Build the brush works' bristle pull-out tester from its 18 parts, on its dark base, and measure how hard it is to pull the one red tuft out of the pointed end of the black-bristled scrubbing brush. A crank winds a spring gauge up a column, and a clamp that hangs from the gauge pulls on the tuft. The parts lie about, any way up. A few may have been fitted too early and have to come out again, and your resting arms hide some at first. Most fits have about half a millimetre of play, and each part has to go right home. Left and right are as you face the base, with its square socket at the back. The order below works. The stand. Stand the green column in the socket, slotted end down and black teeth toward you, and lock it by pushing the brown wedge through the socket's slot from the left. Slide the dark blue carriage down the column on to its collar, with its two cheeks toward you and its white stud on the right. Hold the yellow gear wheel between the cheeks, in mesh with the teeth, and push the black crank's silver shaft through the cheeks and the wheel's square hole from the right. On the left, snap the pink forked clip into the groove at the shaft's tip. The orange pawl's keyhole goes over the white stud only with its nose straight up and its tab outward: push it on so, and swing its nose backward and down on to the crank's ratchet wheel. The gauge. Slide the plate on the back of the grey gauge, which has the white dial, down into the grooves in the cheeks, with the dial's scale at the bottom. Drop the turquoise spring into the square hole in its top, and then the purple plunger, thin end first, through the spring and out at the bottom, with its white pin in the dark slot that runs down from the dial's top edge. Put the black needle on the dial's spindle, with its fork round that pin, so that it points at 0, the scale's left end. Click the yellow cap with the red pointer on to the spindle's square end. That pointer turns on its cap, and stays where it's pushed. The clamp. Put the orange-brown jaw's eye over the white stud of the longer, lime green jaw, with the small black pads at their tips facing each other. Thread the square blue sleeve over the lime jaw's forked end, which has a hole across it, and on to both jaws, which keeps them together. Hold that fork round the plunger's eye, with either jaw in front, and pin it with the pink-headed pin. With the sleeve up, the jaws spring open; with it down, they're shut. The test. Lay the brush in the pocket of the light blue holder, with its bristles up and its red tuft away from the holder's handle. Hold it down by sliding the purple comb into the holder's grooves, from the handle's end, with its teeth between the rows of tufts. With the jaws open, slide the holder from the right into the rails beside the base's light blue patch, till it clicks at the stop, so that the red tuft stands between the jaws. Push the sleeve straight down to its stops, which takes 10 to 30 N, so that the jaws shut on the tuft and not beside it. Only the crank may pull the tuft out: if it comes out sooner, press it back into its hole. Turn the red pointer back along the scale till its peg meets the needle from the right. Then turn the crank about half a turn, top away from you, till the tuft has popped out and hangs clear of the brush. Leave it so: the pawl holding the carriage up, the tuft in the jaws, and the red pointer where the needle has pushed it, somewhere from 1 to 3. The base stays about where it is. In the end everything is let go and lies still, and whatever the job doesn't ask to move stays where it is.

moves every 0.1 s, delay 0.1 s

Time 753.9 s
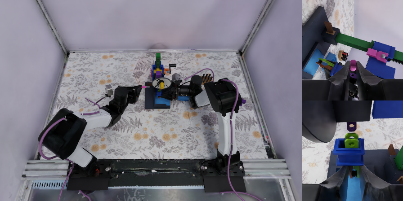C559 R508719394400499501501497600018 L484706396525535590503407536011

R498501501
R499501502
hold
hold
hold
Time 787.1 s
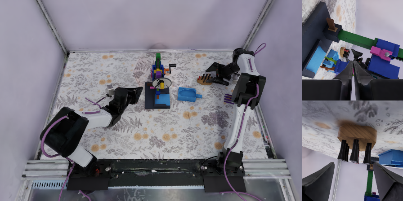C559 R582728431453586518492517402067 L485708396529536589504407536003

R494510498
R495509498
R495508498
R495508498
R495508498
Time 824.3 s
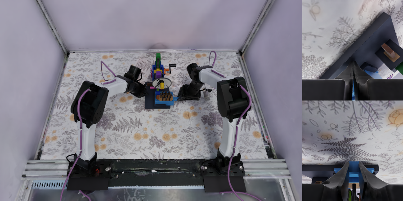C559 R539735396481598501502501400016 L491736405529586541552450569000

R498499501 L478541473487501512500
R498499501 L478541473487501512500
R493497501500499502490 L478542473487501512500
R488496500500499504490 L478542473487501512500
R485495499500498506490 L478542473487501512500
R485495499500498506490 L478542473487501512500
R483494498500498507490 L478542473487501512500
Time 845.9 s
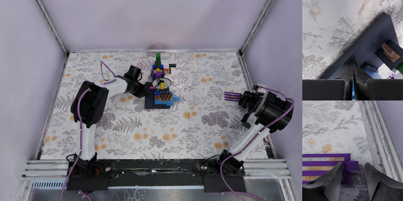C559 R630730402511523597599499489040 L491736405529586541552450569000

R499503501 L478542473487501512500
R499506501 L478541473487501512500
R499507501 L478541473487501512500
R499507500 L478541473487501512500
R499503500 L478541473487501512500
L478542473487501512500
L478542473487501512500
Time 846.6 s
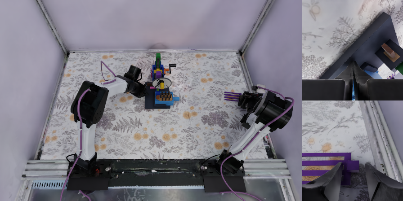C559 R630732402511523597599499489040 L491736405529586541552450569000

L478542473487501512500
L478541473487501512500
L478541473487501512500
R500502499 L478542473487501512500
R500502499 L478542473487501512500
R500502499 L478542473487501512500
L478542473487501512500
L478541473487501512500
L478542473487501512500
R500500500500500500469 L478542473487501512500
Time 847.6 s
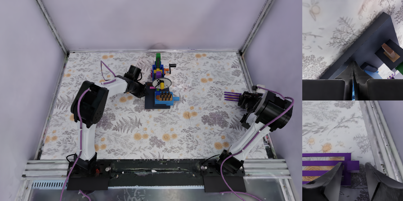C559 R630732402511523597599499489040 L491736405529586541552450569000

R500500499500500500469 L478541473487501512500
R500500500500500500479 L478541473487501512500
R500500500500500500490 L478542473487501512500
R500500499500500500490 L478542473487501512500
R500500499500500500490 L478541473487501512500
R499500500 L478541473487501512500
R500500500 L478542473487501512500
L478541473487501512500
L478542473487501512500
L478542473487501512500
L478541473487501512500
L478541473487501512500
L478541473487501512500
R500496500 L478542473487501512500
R500492500 L478541473487501512500
R500482500 L478541473487501512500
R500473499 L478541473487501512500
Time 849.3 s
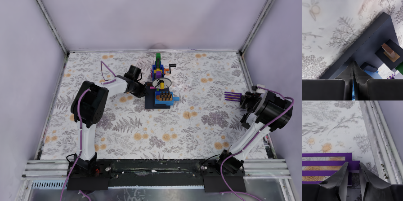C559 R630732402511523597599499489019 L491736405529586541552450569000

R489461504 L478542473487501512500
R478456510499499500490 L478541473487501512500
R465466512498498502490 L478542473487501512500
R458479511496498503490 L478541473487501512500
R460488508495500504490 L478541473487501512500
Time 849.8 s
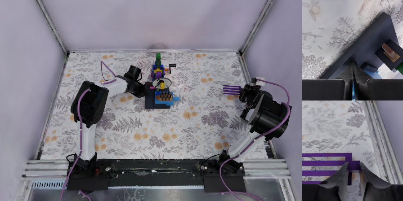C559 R622717405508520598600497492019 L491736405529586541552450569000

R461494504494501504490 L478541473487501512500
R460493502495502503490 L478541473487501512500
R460493500496502503490 L478541473487501512500
R459496496496502503490 L478541473487501512500
R460499493496502503490 L478541473487501512500
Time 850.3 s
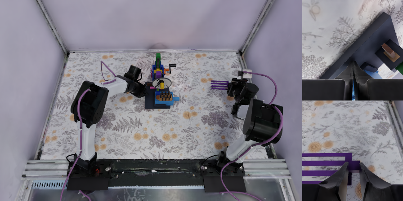C559 R604712410503522598600499497019 L491736405529586541552450569000

R460500491496502502490 L478541473487501512500
R460500490496502502490 L478542473487501512500
R460500488497502501490 L478542473487501512500
R462500487497503501490 L478541473487501512500
R463502484497503501490 L478541473487501512500
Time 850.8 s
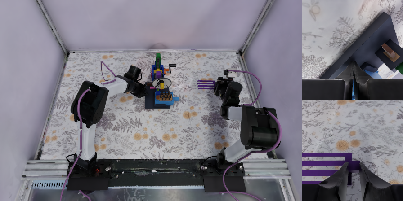C559 R585711409499523597600500501020 L491736405529586541552450569000

R464503483498503501490 L478541473487501512500
R465504481498503501490 L478542473487501512500
R466507479498503501490 L478541473487501512500
R468507479499503501490 L478542473487501512500
R471507479500504501490 L478541473487501512500
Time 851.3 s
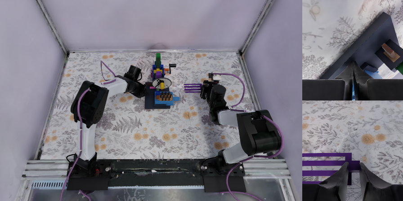C559 R567712404494525597600501505020 L491736405529586541552450569000

R483504485501505501490 L478542473487501512500
R489503489502505501490 L478542473487501512500
R493503492503505501490 L478542473487501512500
R493507491502504501490 L478541473487501512500
R491511491501503501490 L478541473487501512500
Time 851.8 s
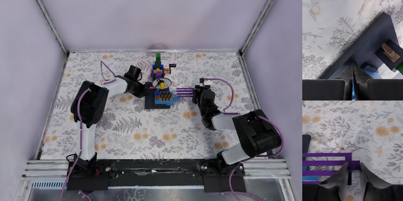C559 R557714399494525597600501505020 L491736405529586541552450569000

R496511494501503501490 L478542473487501512500
R500509496501504501490 L478541473487501512500
R501508498501504500490 L478541473487501512500
R501506498501503500490 L478541473487501512500
R500507498 L478541473487501512500
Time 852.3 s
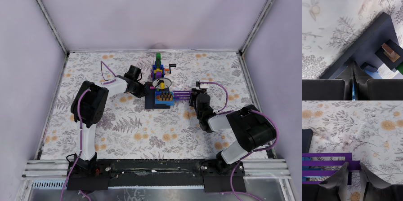C559 R555718397495525597600502505020 L491736405529586541552450569000

R501508498 L478542473487501512500
R502507497 L478541473487501512500
R502504496 L478541473487501512500
R502501497 L478542473487501512500
R502500497 L478541473487501512500
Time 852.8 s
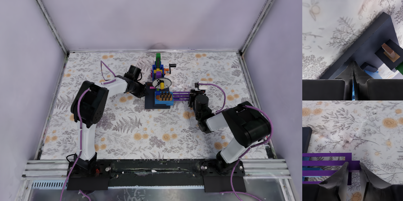C559 R554721397496525597600502504020 L491736405529586541552450569000

R503501497 L478542473487501512500
R503502496 L478542473487501512500
R502502497 L478541473487501512500
R502501498 L478542473487501512500
L478541473487501512500
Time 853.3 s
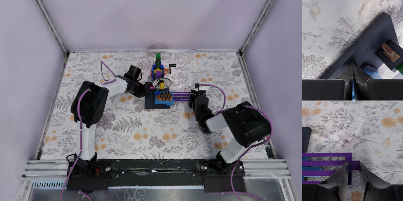C559 R554721397497524597600502503020 L491736405529586541552450569000

L478541473487501512500
L478542473487501512500
L478541473487501512500
R499501499 L478542473487501512500
R498502498 L478542473487501512500
R497503498 L478542473487501512500
R497505499 L478541473487501512500
R498505500 L478542473487501512500
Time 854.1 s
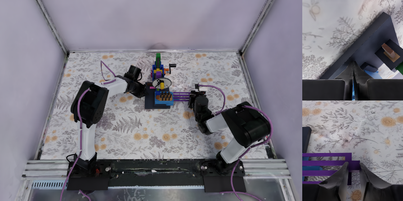C559 R554721396497524597600502503020 L491736405529586541552450569000

R498505500 L478541473487501512500
R498503500 L478541473487501512500
R498502500 L478542473487501512500
R499503500 L478542473487501512500
R499503500 L478541473487501512500
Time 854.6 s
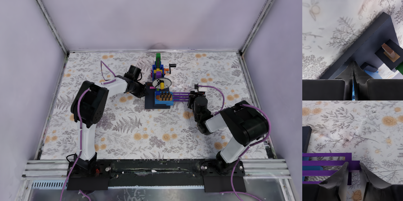C559 R554722396497524597600502502020 L491736405529586541552450569000

R499503500 L478541473487501512500
L478542473487501512500
L478542473487501512500
L478542473487501512500
L478541473487501512500
L478542473487501512500
L478541473487501512500
L478541473487501512500
L478541473487501512500
L478541473487501512500
L478542473487501512500
R499501500501500500490 L478542473487501512500
R498501500 L478541473487501512500
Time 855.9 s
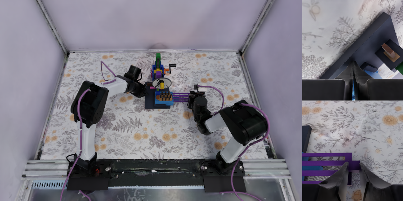C559 R554722396497524597600502503020 L491736405529586541552450569000

R496501500 L478541473487501512500
R496500500 L478541473487501512500
R495500499 L478541473487501512500
R496499500499500498490 L478541473487501512500
R496499500 L478542473487501512500
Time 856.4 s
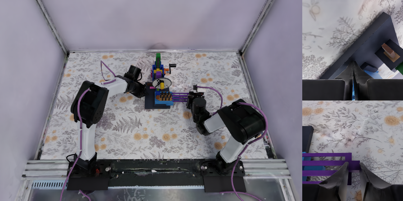C559 R552722396497523597600502503020 L491736405529586541552450569000

R496498501 L478541473487501512500
R494498502499500497490 L478541473487501512500
R492498502499499497490 L478541473487501512500
R492498502 L478541473487501512500
R493499502 L478542473487501512500
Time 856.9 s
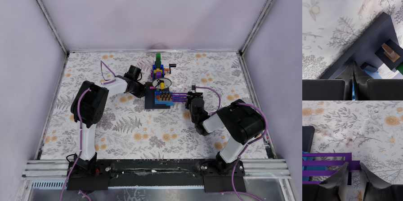C559 R551722396499522597600501501020 L491736405529586541552450569000

R495499502 L478542473487501512500
R496500502 L478541473487501512500
R496500502 L478541473487501512500
R496500502 L478541473487501512500
R496499502 L478541473487501512500
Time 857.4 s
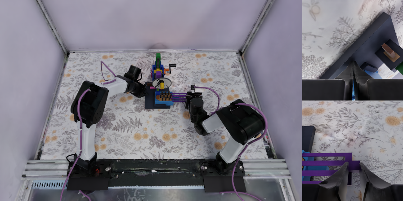C559 R550722396499522597600500501020 L491736405529586541552450569000

R498500502 L478542473487501512500
L478541473487501512500
L478541473487501512500
L478541473487501512500
R499500500 L478541473487501512500
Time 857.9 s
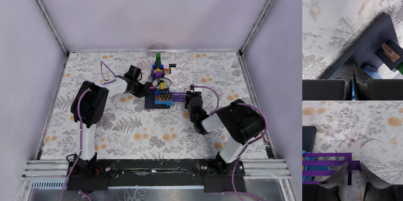C559 R550722396498523597600499502020 L491736405529586541552450569000

R498499501 L478542473487501512500
R495499501 L478541473487501512500
R493499500499499500490 L478541473487501512500
R490498499499498501490 L478541473487501512500
R488498497499497501490 L478541473487501512500
R491499496 L478542473487501512500
R492499497 L478542473487501512500
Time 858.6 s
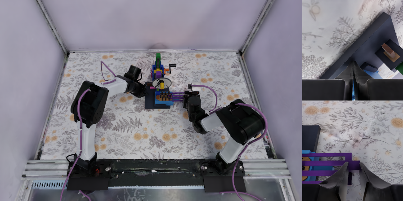C559 R547721397496524597600499504019 L491736405529586541552450569000

R491499497500501501490 L478541473487501512500
R491499498501502501490 L478542473487501512500
R491500499501503501490 L478542473487501512500
R491501501501504501490 L478541473487501512500
R489502501501503500490 L478541473487501512500
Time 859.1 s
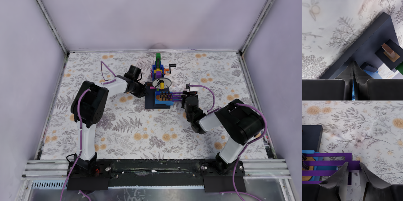C559 R545721396497523597600497504019 L491736405529586541552450569000

R490502500501504500490 L478542473487501512500
R494502500501503501490 L478541473487501512500
R494502499 L478542473487501512500
R492501498500499503490 L478542473487501512500
R492501498499498504490 L478541473487501512500
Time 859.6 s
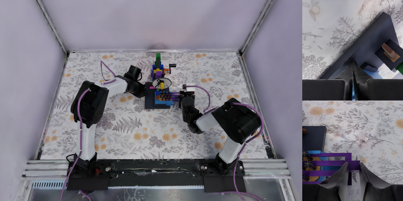C559 R542721396499522597600496502019 L491736405529586541552450569000

R489501498498497505490 L478541473487501512500
R487501498498497505490 L478541473487501512500
R485500498499497504490 L478541473487501512500
R483500497499498504490 L478541473487501512500
R486500497500499503490 L478541473487501512500
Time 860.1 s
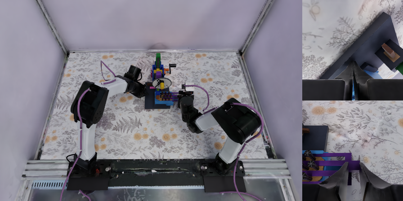C559 R540721396498523597600497503019 L491736405529586541552450569000

R487501498 L478542473487501512500
R485501498501500503490 L478541473487501512500
R486501498502499503490 L478541473487501512500
R484501498502499504490 L478541473487501512500
R485501498502499504490 L478541473487501512500
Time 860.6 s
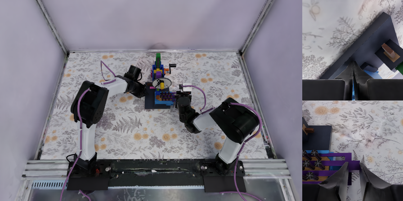C559 R538721396499523597600496502019 L491736405529586541552450569000

R488500499502500504490 L478542473487501512500
R488500498502500503490 L478541473487501512500
R488500498502500504490 L478541473487501512500
R489500498501501503490 L478542473487501512500
R488500499501501504490 L478541473487501512500
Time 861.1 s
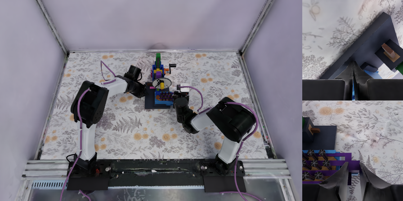C559 R535721396499522598600496502019 L491736405529586541552450569000

R488500499500501504490 L478541473487501512500
R491500498500501503490 L478541473487501512500
R494501499501502503490 L478542473487501512500
R496501499501503502490 L478541473487501512500
R497501499501503502490 L478541473487501512500
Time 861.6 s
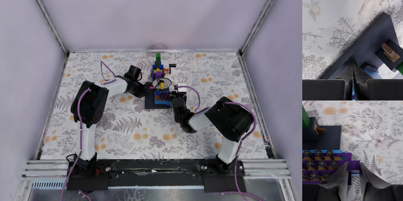C559 R532721396498522597600496503019 L491736405529586541552450569000

R498500499501503502490 L478541473487501512500
R500500499501503502490 L478542473487501512500
R500500499501503502490 L478541473487501512500
R501500499501502502490 L478542473487501512500
L478541473487501512500
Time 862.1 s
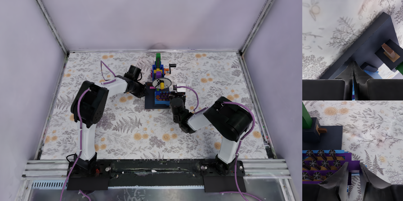C559 R531721396499522598600497501019 L491736405529586541552450569000

L478542473487501512500
L478541473487501512500
R500500499 L478542473487501512500
R499499498502500500490 L478542473487501512500
R498499498 L478542473487501512500
R497499499 L478542473487501512500
R497500499 L478541473487501512500
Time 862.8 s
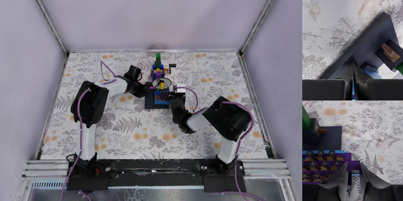C559 R531721396501521598600497500019 L491736405529586541552450569000

R496500499 L478542473487501512500
R495500499 L478542473487501512500
R494500499 L478541473487501512500
R494500499 L478541473487501512500
R493500499 L478541473487501512500
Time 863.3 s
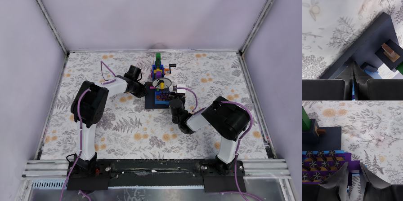C559 R531721396502520598600497499019 L491736405529586541552450569000

R493500499 L478541473487501512500
R493500499 L478542473487501512500
R493500499 L478542473487501512500
R493500499 L478542473487501512500
R493499499 L478542473487501512500
R493500500 L478541473487501512500
R493500500 L478541473487501512500
R493500500 L478541473487501512500
R493500500 L478542473487501512500
R494500500 L478542473487501512500
R494499500 L478541473487501512500
R494500500 L478542473487501512500
R493500500 L478542473487501512500
R494500500 L478541473487501512500
R494499500 L478542473487501512500
R491498499500497501490 L478541473487501512500
R488497499501496502490 L478541473487501512500
R485496499502495503490 L478542473487501512500
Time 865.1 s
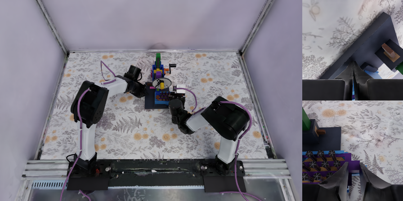C559 R531721395503519598600497498019 L491736405529586541553450569000

R483495499502495504490 L478542473487501512500
R480494499503494505490 L478542473487500512500
R478494499503493505490 L479541473487500512500
R477493499503492506490 L479541473487500512500
R478493499502492506490 L479541473487500512500
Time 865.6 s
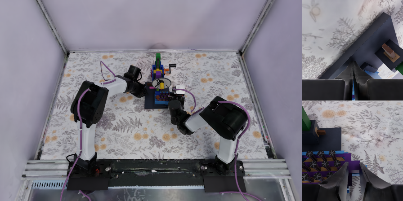C559 R531721395504518598600497496019 L491736405530586541553450569000

R478493499502491506490 L479541473487500512500
R478493499502491506490 L479542473487500512500
R478493499502491506490 L479541473487500512500
R479493499502492505490 L479542473487500512500
R480493499501492505490 L479542473487500512500
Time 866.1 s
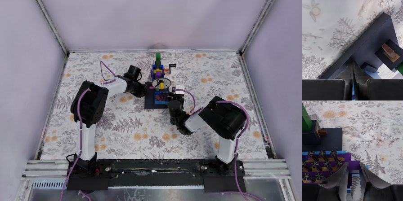C559 R530721395504517598600497497019 L491736405530586541553450569000

R481493499501492505490 L479541473487500512500
R481493499501492505490 L479541473487500512500
R486495499502495504490 L479541473487500512500
R490496498502498502490 L479541473487500512500
R495498498502500501490 L479542473487500512500
R500499498502503499490 L479542473487500512500
L479542472487500512500
L479542472487500512500
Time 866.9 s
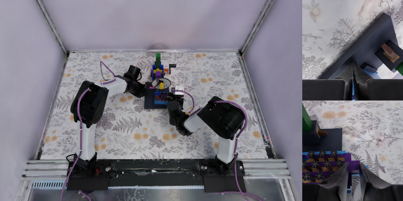C559 R530721395506516599600497495019 L491736405530586541552450569000

R499499499501500500514 L479542472487500512500
L479541472487500512500
L479542472487501512500
R500498501501499501493 L479541472487500512500
R499497501501499501492 L479542472487500512500
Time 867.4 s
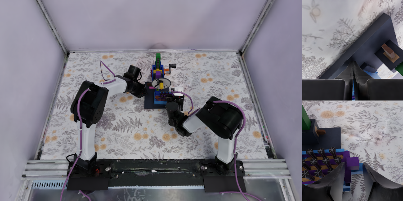C559 R530722394508516598600496493031 L491736405530586541552450569000

R499497501501499501493 L480541472487501512500
R502498501 L479542472487501512500
R502498501 L479541472487500512500
R502498501 L479542472487500512500
R502498501 L479541472487500512500
R502499501 L479542472487501513500
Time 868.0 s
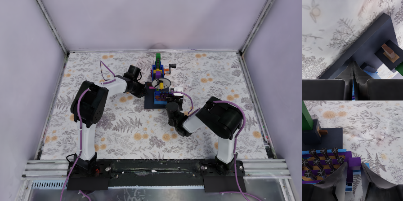C559 R529721394506515599600496494024 L491736405530586541552450569000

R501498497 L480542472487501512500
R501497493 L479541472487500512500
R501495486 L479541472487500512500
R502493482 L479541472487500512500
R501492482 L479542472487501512500
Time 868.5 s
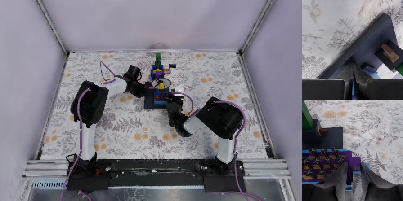C559 R529721393505515599600497495024 L491736405530586541552450569000

R502492483 L479541472487501512500
R508497485498503498500 L479542472487500512500
R511500486497504497500 L479542472487500512500
R511500486497504497500 L479542472487500512500
R514502486497505496500 L479542472487500512500
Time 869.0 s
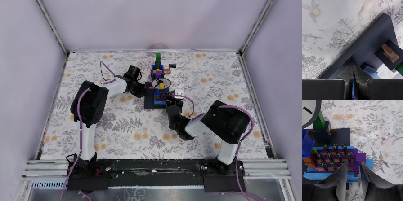C559 R526716388500513599600501500023 L491736405530586541552450569000

R516504485497506495500 L479542472487500512500
R517506487497506494500 L480541472487501512500
R516507490497507494500 L479542472487501512500
R517507493497507495500 L479542472487500512500
R516507494497507495500 L479542472487500512500
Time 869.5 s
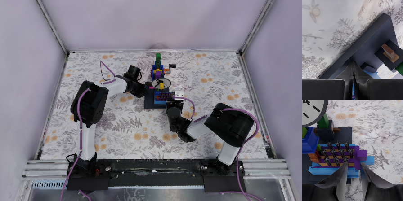C559 R526715386499512599600501501023 L491736405530586541552450569000

R516507495497506495500 L479541472487500512500
R516506495497506495500 L479542472487501512500
R514506495497506495500 L479542472487500512500
R511505496497505496500 L479541472487500512500
R507505498498503497500 L479542472487500512500
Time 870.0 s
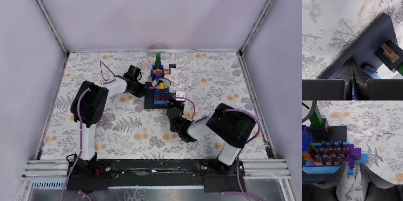C559 R529716385504514599600499496023 L491736405530586541552450569000

R503504499 L479542472487500512500
L479542472487500512500
L479542472487500512500
L479542472487500512500
L479541472487500512500
L485531480490500509500
L490520487494500506500
L495509494497500503500
L500499501501500500500
L500495501
L500492500
L500484500
L500476500
L500476500
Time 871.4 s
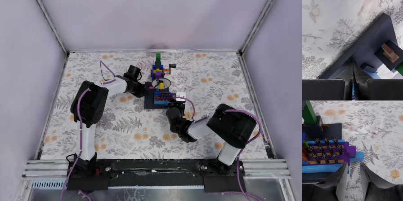C559 R530717384506515599600497494023 L491735405530586541553450569000

L500476501
L500479500
L500480500
L500479501
L501479502
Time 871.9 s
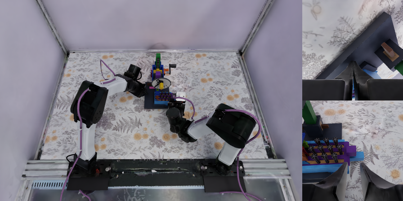C559 R530717384506515599600497494023 L491735404529587539553451570000

L501480502
L501486502
L500496500
L499504499
L499506498
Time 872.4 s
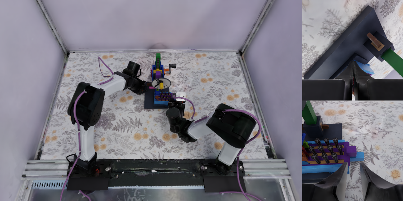C559 R530717384506515599600497494023 L491728405530585542552448568000

L499506499
L500505499
L500505499
L500505499
L500505499
L500505499
L500505499
L500505499
L500505499
L500504499
L500504499
L500504499
L500504499
L500503500
hold
